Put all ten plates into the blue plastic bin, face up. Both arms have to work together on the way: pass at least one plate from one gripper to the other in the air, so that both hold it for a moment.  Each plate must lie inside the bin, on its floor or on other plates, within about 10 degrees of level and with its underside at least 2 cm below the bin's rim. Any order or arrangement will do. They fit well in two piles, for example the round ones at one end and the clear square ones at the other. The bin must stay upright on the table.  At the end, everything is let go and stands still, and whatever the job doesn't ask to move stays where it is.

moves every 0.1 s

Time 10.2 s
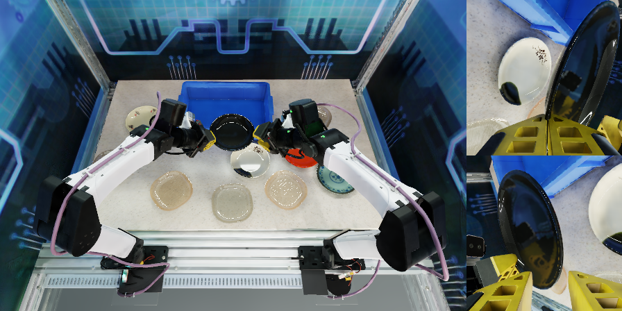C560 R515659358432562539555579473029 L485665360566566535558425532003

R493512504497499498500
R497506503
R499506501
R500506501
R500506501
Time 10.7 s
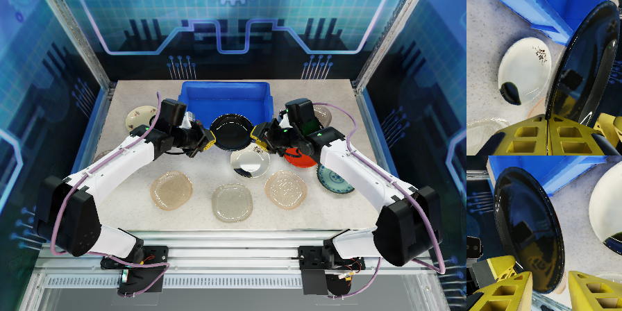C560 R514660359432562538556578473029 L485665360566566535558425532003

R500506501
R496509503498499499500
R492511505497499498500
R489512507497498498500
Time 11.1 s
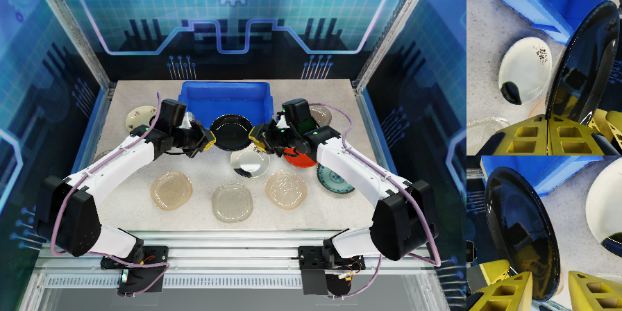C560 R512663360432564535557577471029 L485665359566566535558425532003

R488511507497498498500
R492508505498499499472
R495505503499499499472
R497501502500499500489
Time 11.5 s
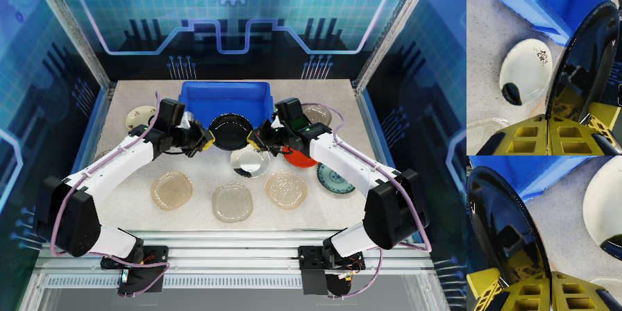C560 R510666361433567533559574469003 L484665360566566536558425533003

R497498501 L503500499
R497498501 L503501499
R497498501 L503500499
R497498501 L503500499
R497498501 L503500499
R497498501 L503500499
R497498501 L503500499
R497498501 L503500499
R497498501 L503500499
R497498501 L502502496499501500526
R497498501 L502503494498502500526
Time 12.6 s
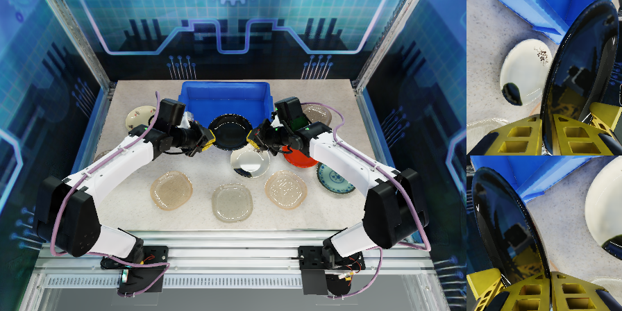C560 R510666361433567532559574469003 L484665359566566535558425532018

L497500489497503501519
L488497486497504502500
R501497501 L477483486504504501500
R501497501 L470469487511504500500
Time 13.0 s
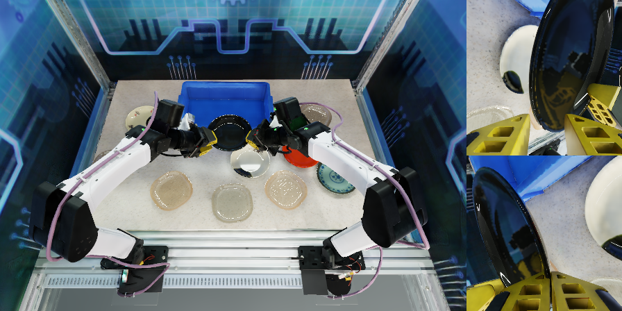C560 R509667361433567532560574469003 L483661355569565533559424527028

R498498508502500500498 L472492474514507501500
R495499516 L480525457512512503500
R488503536502500499498 L489561442508515506500
R482508551501501498498 L494570443508517506500
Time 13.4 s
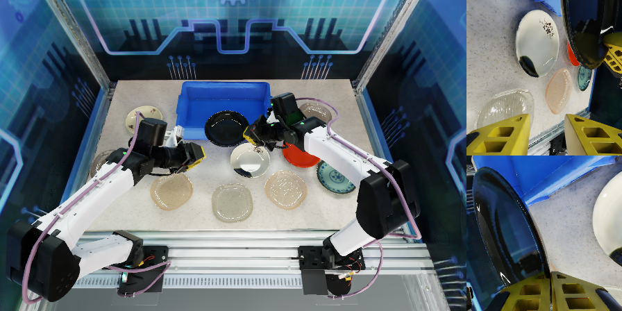C560 R506666367433567532560574471003 L477668340571563532563423512028

R477511566501501497498 L499559449510517504500
R476513572501501496498 L500548457512515502500
R478512571501502496498 L501538467511512501500
R482512567500503495498 L500534472509510501500
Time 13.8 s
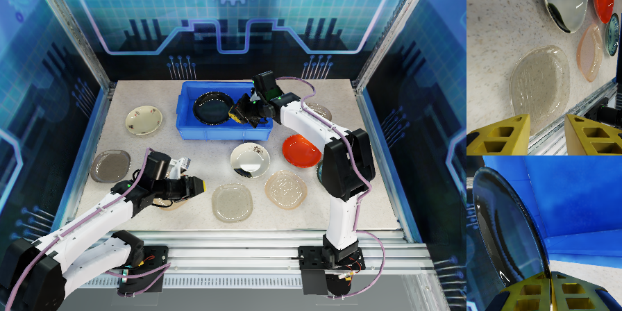C560 R494668391432565534560576475003 L476684323574564523566425496028

R489512556500503495498 L499524483506506501500
R493512548500504495498 L498518489504503501500
R500513532499504495498 L498511497503501500500
R503513523498504496498 L497509500
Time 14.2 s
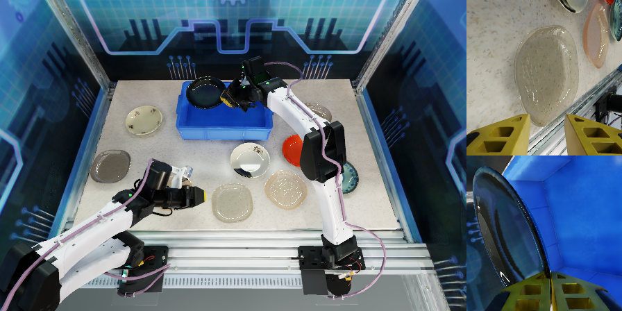C560 R488667407432563537560577478003 L477688319575563521565425489028

R508514511497503496498 L497508501
R510513507496503496498 L497508501
R511514503496503496498 L496509500
R510513504497503496498 L496509500
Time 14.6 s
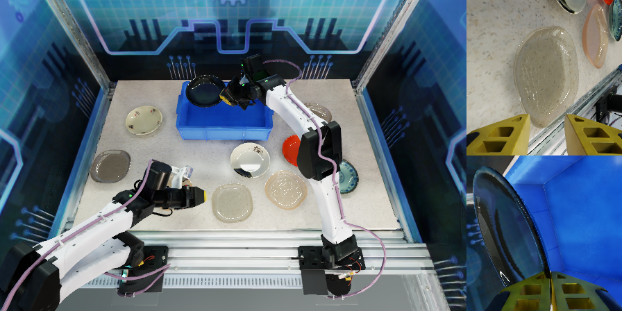C560 R487667408432564537560577478003 L477688319575562521565425488028

R510514503497503496498 L496508500
R510513503497503496498 L498504502
R509512503497503497498 L499502502
R506509503498503498498 L499501502
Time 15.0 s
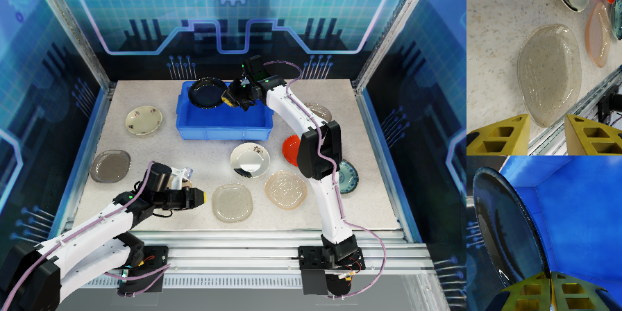C560 R489670409435566537562575475003 L477689319575562521565425488028

R503504502 L499502501
L499503500
L499503500
L499502501
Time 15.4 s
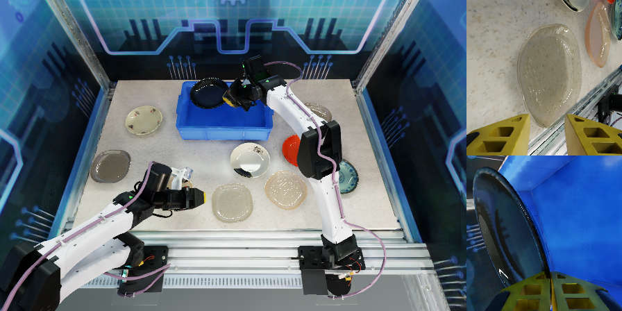C560 R490671409436567537562574475003 L477689319575562521565425488028

L499502501
R499499499
hold
hold
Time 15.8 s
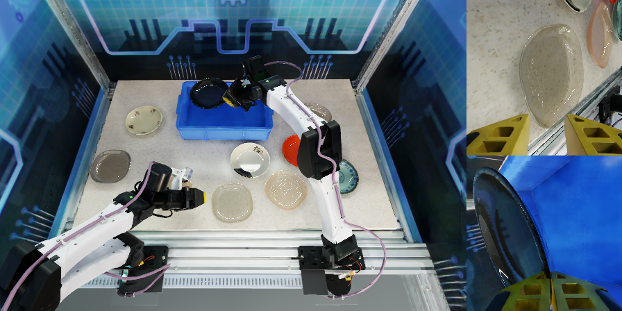C560 R490671409436567537562574474003 L476690319575563521566426488028

hold
hold
R497505500499499500498 L502507503496500503500
R495512501 L505514506491500506500
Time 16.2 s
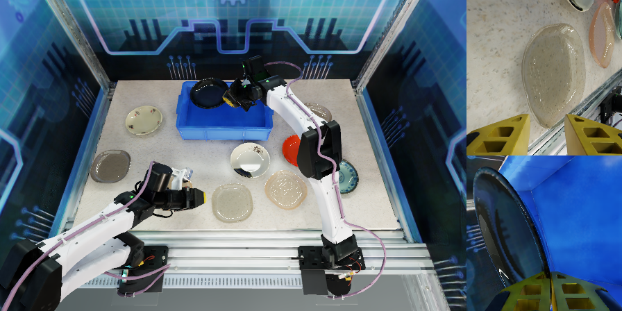C560 R490671409436567537562574474003 L476692319574565520567427491028

R490528504497498498498 L509523512486501509500
R486544507495498498498 L513525518484501510500
R483552508495498497498 L513518517488501507500
R482554504495497497498 L511510514493501504500
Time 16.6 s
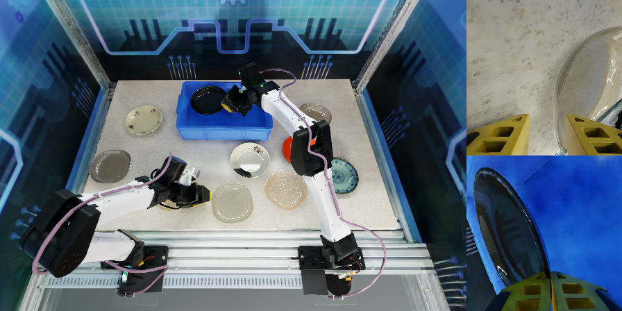C560 R488685412438571533565570470003 L478702322565576507576435504028

R482542502497497498498 L508502507
R484529503499497499498 L506498505
R488516504 L505496502
R491509504501499501498 L505496502
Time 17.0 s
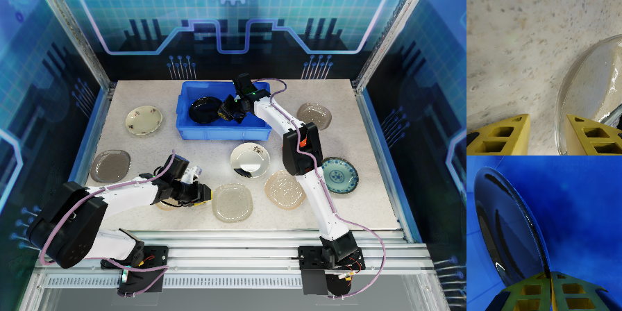C560 R485697412439574529566568468003 L479703323564576506576435505028

R493504502 L505496502
R494500502 L505496502
R493498502 L509498501499503500500
R493498503 L512501500498504501500
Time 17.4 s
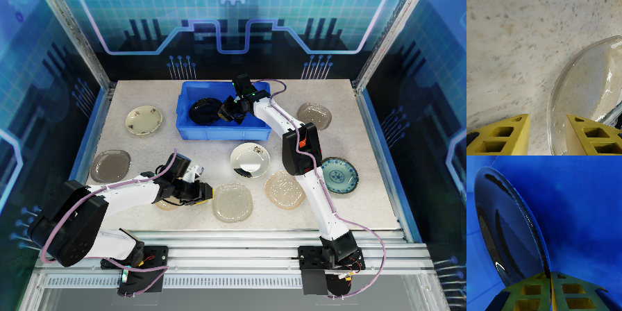C560 R485698412439574528567567468003 L481702324565576505576435503028

R494498502 L514503499497505501500
R494498502 L514503498497505501500
R495499501 L509502497498503501472
R496500500 L506501497499502500472
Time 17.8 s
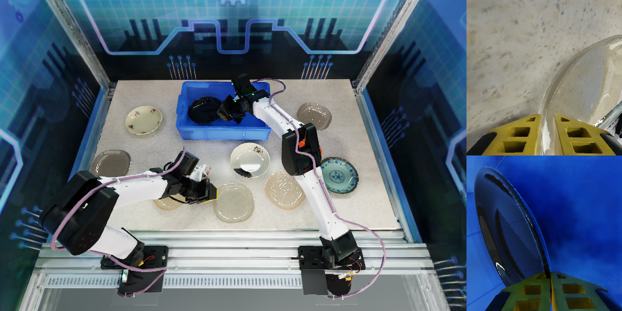C560 R484698412438573529566568469003 L485703324564577501577436501007

R497489501503499501514 L501502494497501501489
R498477502504499502512 L498503493496501501500
R505470497503499502509 L496493489495501501500
R511463492501499501500 L494484486494501501500
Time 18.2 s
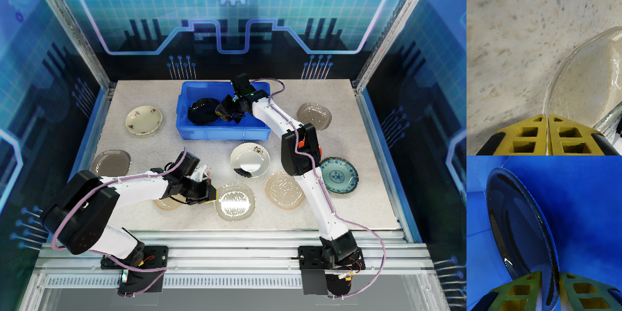C560 R483697413438572530566569470014 L485703324564577500577436501003

R516446487501499502500 L496459493496500498498
R520426485502498503500 L498435502500499495498
R526402488507498505500 L502431524500495495498
R533389494512498507500 L501442538497491498498
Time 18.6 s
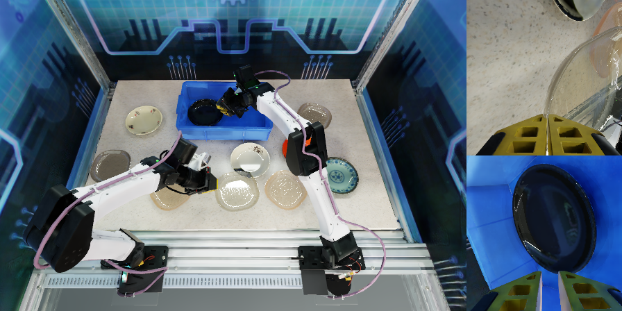C560 R485681411435569532564572473014 L487685330567574506574433499003

R558415490510500504500 L499459551494488501498
R578447484506501500500 L497471558492486503498
R593483478501502497514 L497478564492484503498
R595500481501503496514 L497479570494483503498
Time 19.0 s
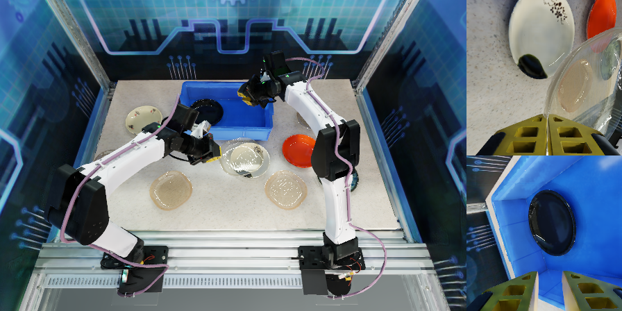C560 R509668409437568538562573472023 L490672353566574515574433508003

R591505481502502496508 L497486573495482504498
R587502479503501496500 L497492575495482504498
R584495479505500497500 L496501575495482504498
R584492478506500497500 L495507575494482504498
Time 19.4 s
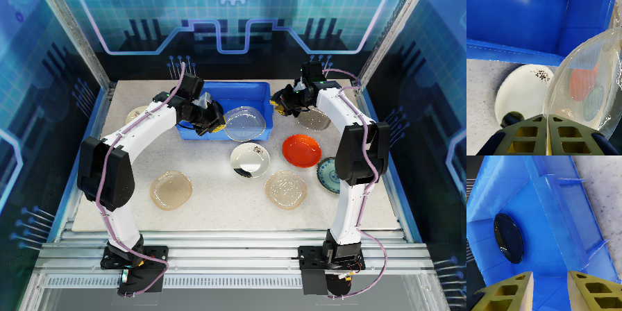C560 R539675405443572540563569465027 L492668380561575525573434518003

R584492478506500497500 L494511570494483504498
R584496476504500496500 L494513565495484504498
R582511475499500497500 L494512553495487503498
R581526471494501498500 L494511544496489502498
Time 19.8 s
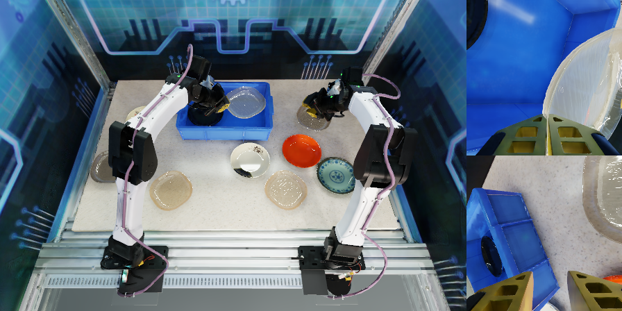C560 R565676405449572547564568464027 L494670400556576533572435526003

R574525470493501500500 L492509530496491501498
R568526471493501501500 L491508520496493501498
R553523474493500502500 L490507509495495501498
R541514479495499502500 L490506505496496501498
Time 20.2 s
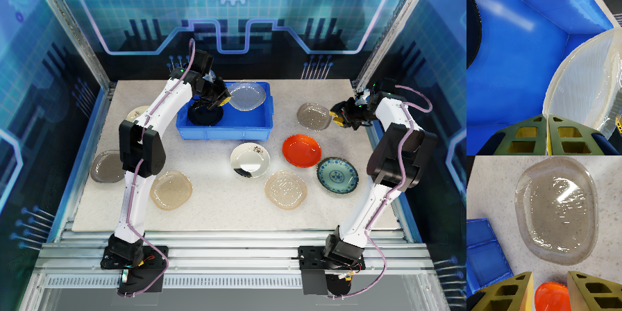C560 R594683400456575549563565457027 L495671409555576536571435529003

R526504484497499502500 L490507501495496501498
R517501486497498503500 L490507501496496501498
R506501486497498504500 L490506501496496500498
R500503486496497505500 L491506502496497500498
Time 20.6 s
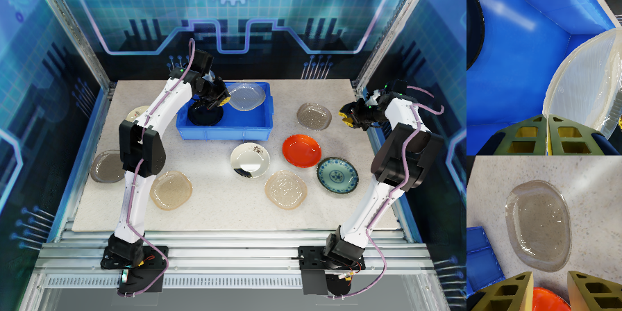C560 R601683400458575550564564457027 L494671409554576536571436530003

R497504485495498505500 L492506501497497500498
R496504486495498505500 L495505501497498500498
R496503487496498505500 L498503499
R496502487496498504500 L501503498
